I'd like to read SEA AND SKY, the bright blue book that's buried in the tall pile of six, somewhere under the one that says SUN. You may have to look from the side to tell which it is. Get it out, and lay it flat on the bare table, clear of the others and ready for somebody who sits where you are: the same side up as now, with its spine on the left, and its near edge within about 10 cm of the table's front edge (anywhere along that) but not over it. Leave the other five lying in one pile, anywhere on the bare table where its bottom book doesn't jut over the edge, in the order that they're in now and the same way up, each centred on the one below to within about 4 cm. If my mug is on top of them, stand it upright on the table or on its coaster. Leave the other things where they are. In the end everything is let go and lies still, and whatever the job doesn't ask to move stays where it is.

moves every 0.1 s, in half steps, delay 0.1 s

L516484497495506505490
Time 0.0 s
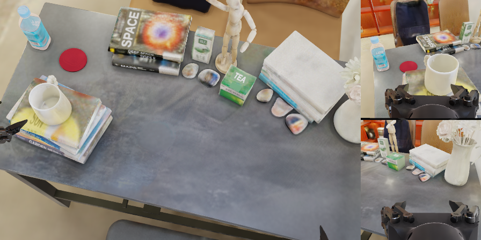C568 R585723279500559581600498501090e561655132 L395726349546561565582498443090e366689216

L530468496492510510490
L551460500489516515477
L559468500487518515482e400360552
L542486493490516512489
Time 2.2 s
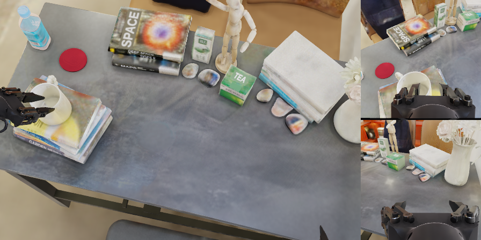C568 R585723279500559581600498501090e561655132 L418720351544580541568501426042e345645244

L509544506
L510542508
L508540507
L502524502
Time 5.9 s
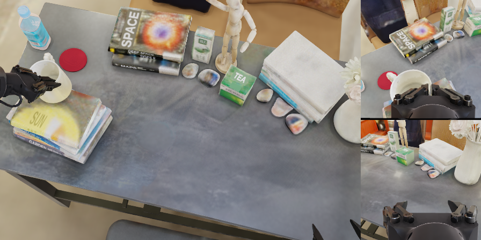C568 R580723281492564577599500511085e570654136 L422722368545580541567500426008e350628267

R470500514490482500495 L491508573
R473498516492484500500 L489506574
R473496518492484500495 L489506574
R472496520492484500495e573466544 L489508574
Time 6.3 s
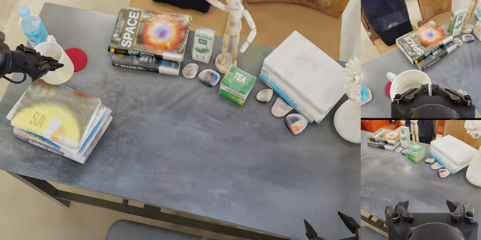C568 R574723284483569570597502522079e583650142 L422723384545580540567500426008e359621283

R474494520494484499500e575456548 L490506571
R466502513490482502494 L489514572
R465504518488484502495 L489522572
R472500520492486502500e561472557 L488522562
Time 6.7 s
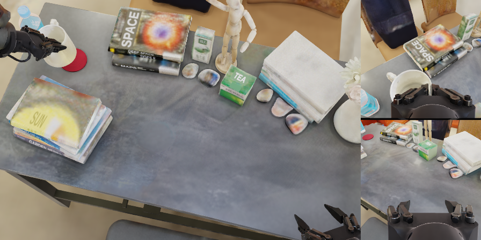C568 R567723288474573563595506532072e596645152 L422726398545580540567500426008e368622295

R464498524493484504494e565464566 L489536553
R455508520489482504495 L490550551
R463504518493486504500 L489546535
R460504523491490508495 L488550523
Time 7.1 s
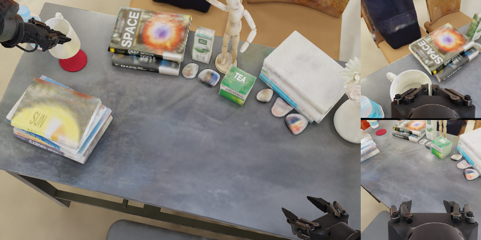C568 R560723292466575556591511541067e607641165 L422734407544580540567500426008e376627303

R446510526488490513500e554474591 L492562518
R460508523493490508500e542472575 L493554508
R457514517491490506495 L491552506
R446514524490494512500 L492558512
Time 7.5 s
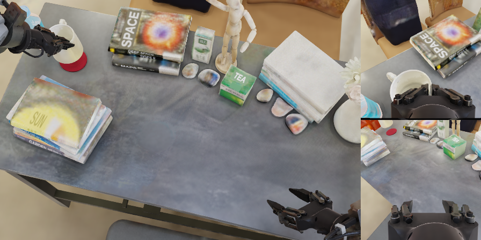C568 R551725297457576550588521544062e615639178 L421744410544580541568500426008e381634307

R457510517494494509500 L495552503
R455512518492494510500 L492540502
R442516526491496516500 L494534509
R459512519494496509500 L495526505
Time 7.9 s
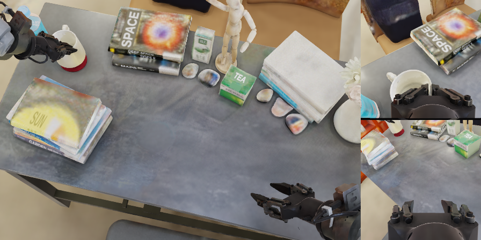C568 R541726302448573545584532544060e620637192 L421754410544580541568500426008e384640309

R460518513492498510495 L494518501
R443520520492502518495 L495514505
R460518513494500511500 L496512503
R459522509492500510500 L496506501e509496506
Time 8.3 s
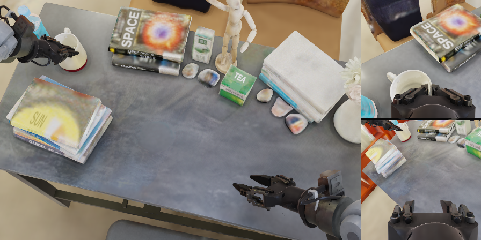C568 R533729305442570542581541543056e622636205 L421757410544580540568500426008e386642310

R445522522491504516500 L495500503e509490506
R459520511492500512500 L494502501
R457522509492500512495 L494500501500500502518
R443522520492504518495 L494500501500500500518
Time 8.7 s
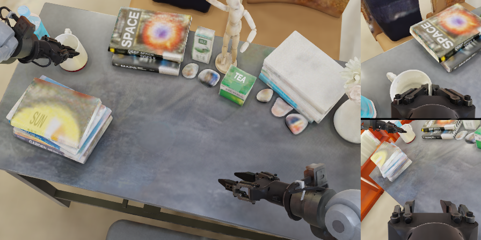C568 R525732309437566540577550539055e622636217 L421757411544580541568500426009e387642311

R457520509492500512500 L496502499500500500514
R457520509492500512500 L492476493500498500509
R445520522492506518500 L489448488498500500506
R458518513494502511500 L495456495
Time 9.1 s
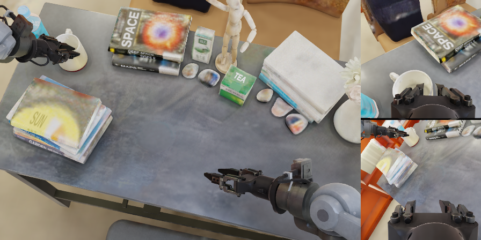C568 R515735313431561539572561533051e621637228 L420753410544580541568500427027e385639310

R459518509494500511500 L504458489500504502508
R453516518495504515500 L502450473498506502508
R456518513495502513500 L500442482500504502505
R450518513493502516494 L512466461498514509509
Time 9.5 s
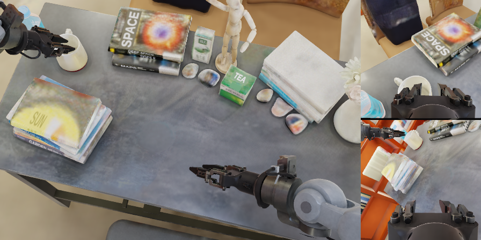C568 R507738316426555539566569529051e618642238 L419742409544580541567502425036e380630307

R442520524492506518494 L523484434495526513508
R454518514492502512500 L520490449496520509505
R451518512495502513500 L520498449496520509508
R443518522494506520500 L523508434495528515507
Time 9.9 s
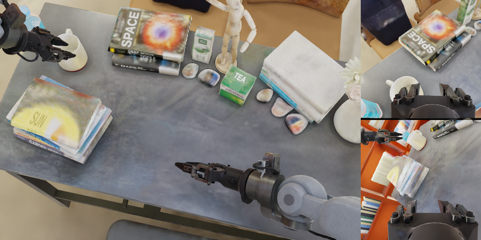C568 R497741320422549539559577524046e614647247 L422738399542584533555505417045e378623304

R455518511495502513500 L519504453496518509500
R453518512492502512500 L521504453496518509507
R444518524492506518500 L521506436495526515506
R456514513495502513500 L522504450496520509500
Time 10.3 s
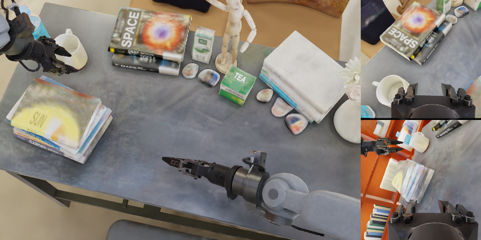C568 R488744324418541540551584518046e610654254 L425739389539589525541508409053e378618303

R455518511495502513494 L522504450496520509507
R444518524492506518494 L519506437495526515507
R454518514495502513500 L521502453496520509505
R451516512495502513500 L520502451496520509508
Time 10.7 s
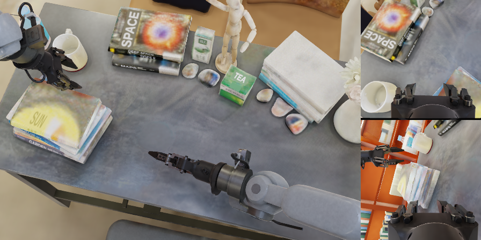C568 R479747328415534540542590512041e603663260 L429739379535592517525508404061e379614303

R446520524492506518500 L517508437495526515507
R454514514495504513500 L520504451496520511500
R453516512495502513495 L518504449496520511507
R443516522494506520495 L517506437495526515506
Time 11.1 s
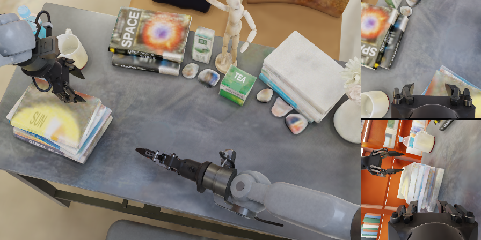C568 R469750332413526542531595507039e595672264 L432740368527596510508508401070e382609304

R456516513495504513500 L520502451496518509500
R451518510493502514500 L516502452496518511508
R448516523493504516500 L512506442497524515507
R454514514494504511500 L520504449496520509505
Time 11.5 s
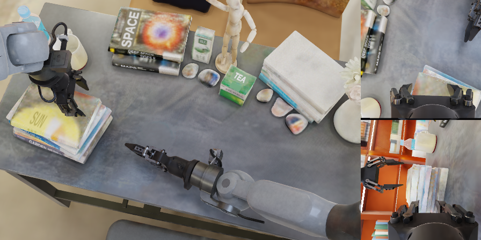C568 R460754336412518544521598502036e588680266 L437740358520598504490506401079e385605305

R463510508496502511500 L511504457496516509507
R471508510496502511500 L508504460496516511507
R473510510495502507500 L512502461498514509500e511494504
R477506507497502507500 L508502468497512507500e504498501
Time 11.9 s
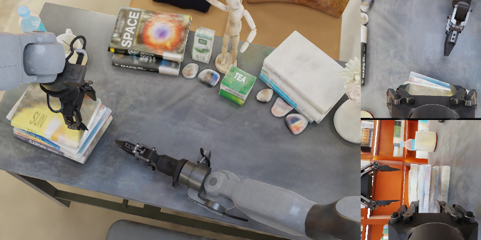C568 R454756338412514545514599498036e581686267 L439741351514599501479504402086e389602306

R483502506499502506500 L507502476497508505500
R484506503497502505495 L505502483499506504500
R484504503497502505495 L505502483499508504500
R485502505 L505502483498506502500
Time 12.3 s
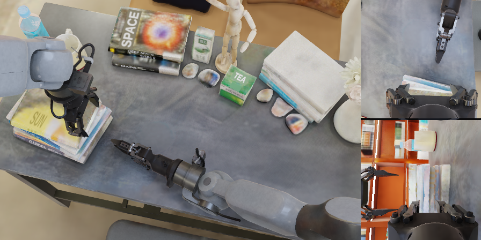C568 R451757339412511546511599497032e577688268 L441741347511599499474502404087e390602306

R487504505499500504500 L503502483498506502500
R487502505497500505500 L501502485499506504500
R487506505497502505500 L501502485499506504500
R490502502 L500500490
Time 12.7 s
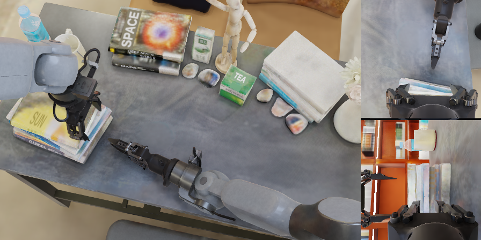C568 R449757340412510546509600496031e575690268 L442741345509600498470501405087e392601307

R494502499 L499500494
L497502496
L497502496
L497502496
L497502496
hold
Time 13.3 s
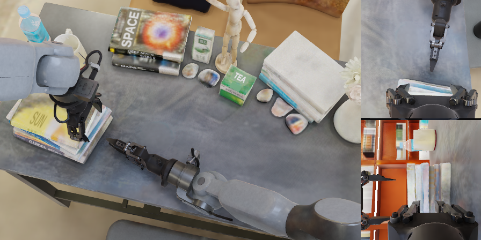C568 R448758340412509547508600495031e574691268 L442741344509600498469501405087e392601307

hold
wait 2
R484500510 L500520500501510506500
R468502521 L502542500504520509500
R459500521 L502556498504522511500
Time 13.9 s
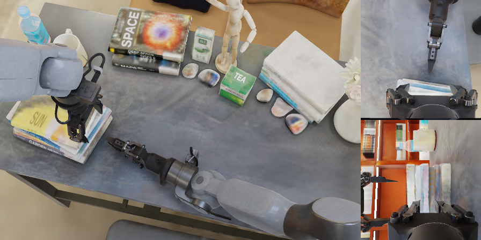C568 R446758342412509547508600495031e572691268 L442744344506600499464501407087e395601308

R463500518 L496560499505522513500
R470500512 L487544505504512511500
R476500511 L480528510504502509500
R477500509 L473512518504500507500
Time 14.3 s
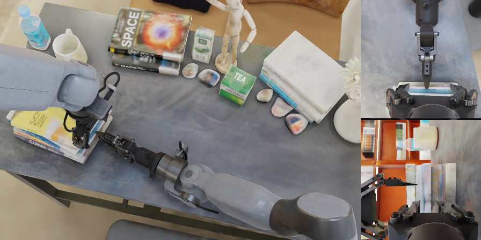C568 R440758345412509547507600496031e566693271 L440754344497600502454500411087e403606314

R478500511 L473504516503500505500
R485500505500498500469 L482500512
R494500501500500500469e496508493 L491500508
R500500500500500500481e502508491 L497498507
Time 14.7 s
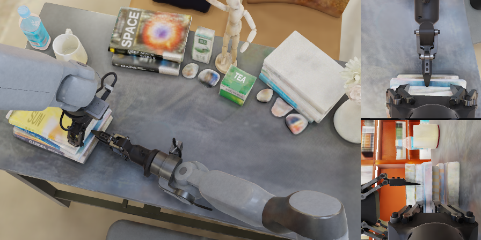C568 R437758347412509546507600495018e563693272 L437755346494600503453500412087e403606314

R502500500500500500486 L499498506
R502500500500500500486 L499500504
R500500500500500500486
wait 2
R517500492502500502490
R533500483503500505490
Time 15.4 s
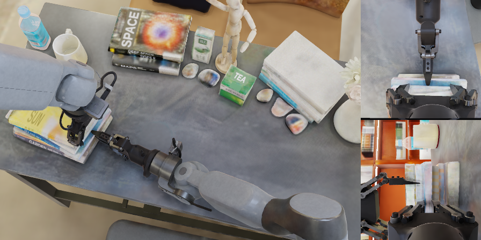C568 R437758346412508546507600496016e563694270 L437755346494600504453500411087e403606314

R528502488
R527504490
R526500488503500504490
R530502488
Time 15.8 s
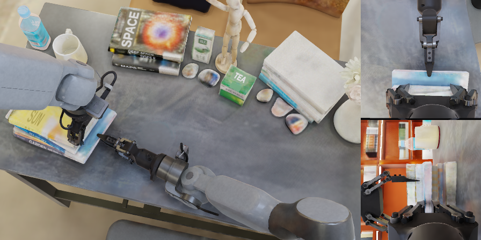C568 R441758344412505546504600497015e566695268 L437755347494600504454501411087e403606314

R521504492
R517502494500500502490
R517502494
R517502494502500502490e509508486
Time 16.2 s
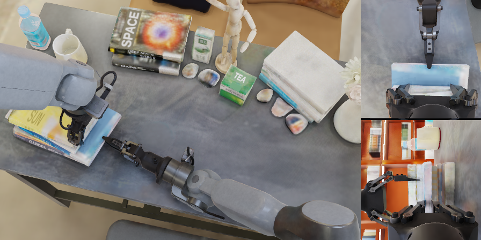C568 R445758342411503546502600498015e569695266 L437755347494600504454501411087e403606314

R517502494e509508484
R517502494501502504490
R518502496
R514502497
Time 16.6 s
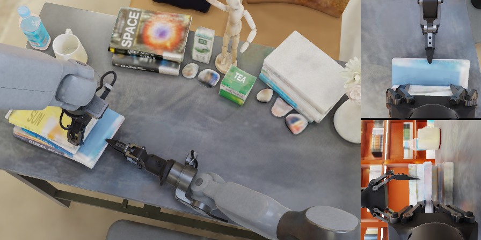C568 R447758340411501546501600499015e570696265 L436755347494600504454501411087e403606314

R510500500
R507500503
R507500503
R505500503
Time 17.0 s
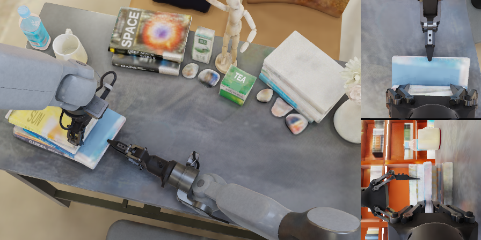C568 R448758340411501546501600499015e571696264 L436755347494600504454501411087e403606314

R505500503
R505500503
R504500501
R504500501
R505500503
R503500504
hold
R503500504
R503500504
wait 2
R502500502500500500515
R502500502500500500515
R502502502500500500512
R495502497
R495500497
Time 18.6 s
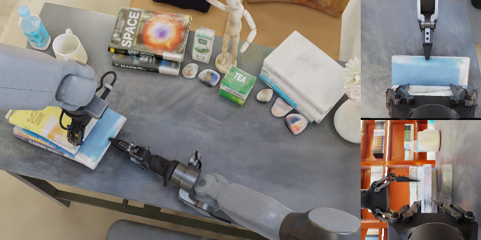C568 R449758341412501547500600499028e571696264 L436755347494600504454501411087e403606314

R495500497
R495500497
R482500504
R472500512
R466498515
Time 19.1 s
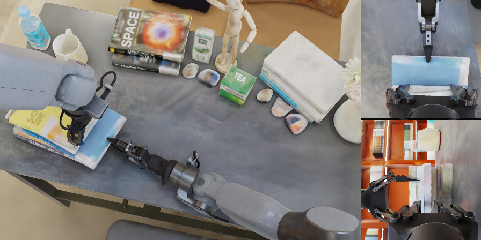C568 R446758341411501546501600499028e569697265 L436755347494600504454501411087e403606314

R467498519
R469498519
R469498517
R482498510500500500472
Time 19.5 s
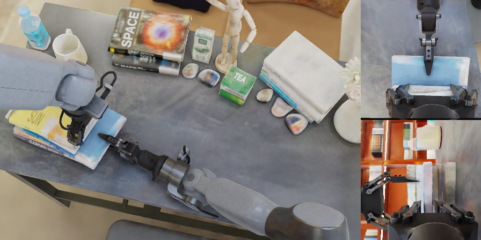C568 R441758344411501546501600499028e564698267 L436755347494600504454501411087e403606314

R493498504500500500472
R500500502500500500483
R502500502500500500486
R502500502500500500486
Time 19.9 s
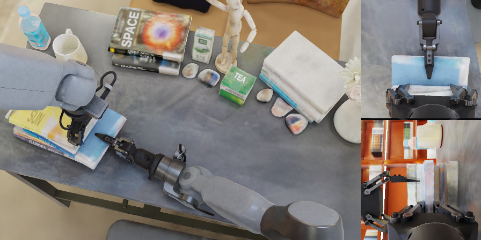C568 R439758345411501546500600499015e563698267 L436755347494600504454501411087e403606314

R500500502500502500486
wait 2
R517500494
R532500485
R548500478
R554502474
R563500468
